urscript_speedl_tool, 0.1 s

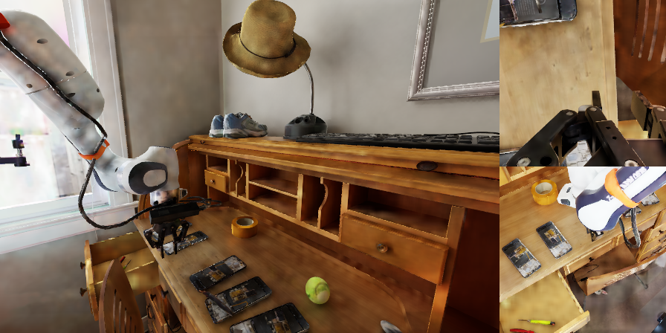R -267 402 604, 1 100 -3, -83 -1 -55, 33. Camera 638, 0 19 98, 100 0 0

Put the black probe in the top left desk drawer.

speedl(in_tool([0.245, -0.051, 0.006, 0.01, 0.02, -0.26]), a=5)
rq_move(158)
